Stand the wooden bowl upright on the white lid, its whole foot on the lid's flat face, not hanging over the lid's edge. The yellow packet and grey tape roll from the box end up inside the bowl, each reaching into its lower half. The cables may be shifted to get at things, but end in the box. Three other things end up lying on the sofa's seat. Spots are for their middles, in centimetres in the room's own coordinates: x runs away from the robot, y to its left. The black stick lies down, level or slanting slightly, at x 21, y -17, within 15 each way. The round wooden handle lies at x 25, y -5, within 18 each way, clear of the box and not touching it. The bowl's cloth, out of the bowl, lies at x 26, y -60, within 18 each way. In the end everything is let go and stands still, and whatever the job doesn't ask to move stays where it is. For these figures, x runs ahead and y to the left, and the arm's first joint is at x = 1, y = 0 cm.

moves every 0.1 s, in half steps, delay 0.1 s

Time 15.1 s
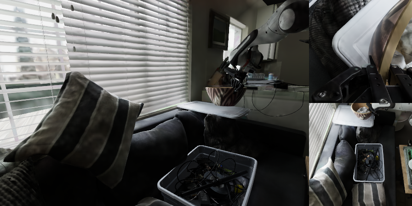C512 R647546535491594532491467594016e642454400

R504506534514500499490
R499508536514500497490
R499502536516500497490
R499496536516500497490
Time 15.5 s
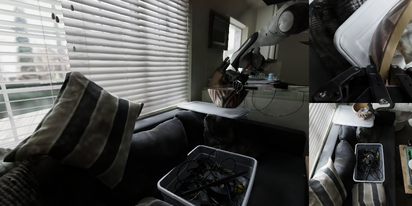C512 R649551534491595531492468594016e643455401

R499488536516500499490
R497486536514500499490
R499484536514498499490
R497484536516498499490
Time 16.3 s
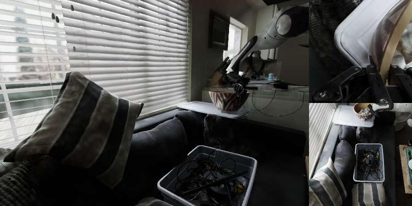C512 R651556535491594532493468594016e643457403

R489468535514498499490
R490468533514498499490
R490472531512498499490
R490476523510498499490
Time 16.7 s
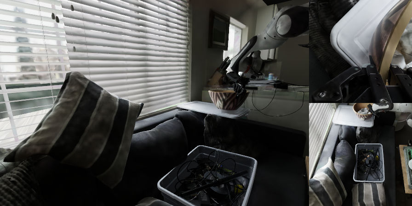C512 R650553538492593536492463593016e643457403

R495484514
R498492506
hold
hold
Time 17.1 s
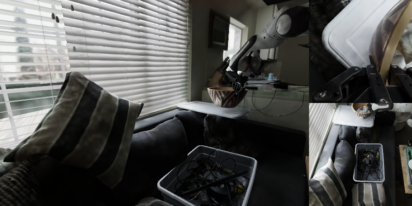C512 R650552539492592538492461592016e642457403

R500502496
R498516498498500500490
R494528498496500498490
R494534498
R492538497
R494536500
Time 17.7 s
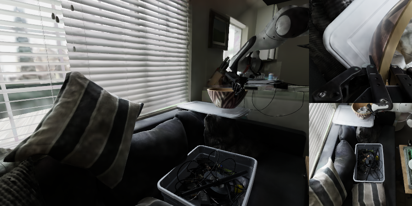C512 R649554539492593537491462592016e642458404

R496532502
R498526504498502498490
R500524504
R500524504
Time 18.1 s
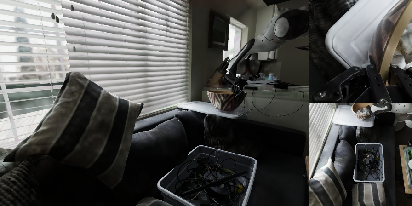C512 R648558538492593536491463593016e641459405

R502524506
R501518508
R499514508
R500512506
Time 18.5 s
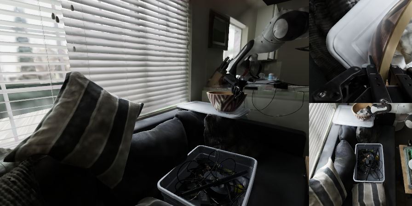C512 R648559538492593536491464593016e641459405

R500512506
R500512506
R500512506
R500512506500502498535
R500512504500502500535
R502510504500502500535
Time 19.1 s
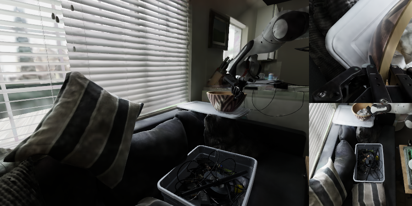C512 R648557541493592539491460591030e641460405

R501524488494500502525
R501532482492500499516
R501532482492500499507
R501530482492500499500
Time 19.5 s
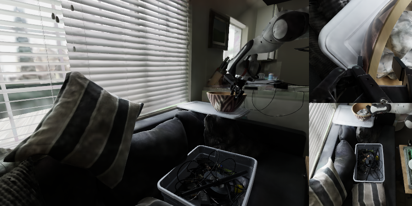C512 R648558541493592539491460591050e641460406

R501522484492500499500
R501512486494500502500
R501504488
R501498492
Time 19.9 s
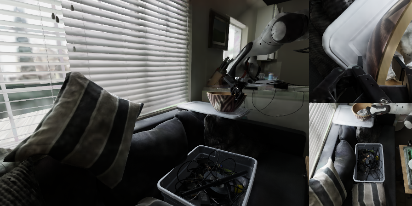C512 R648561540493593537491463592050e641461406

R500496494
R500494496
R500494496
R500492498
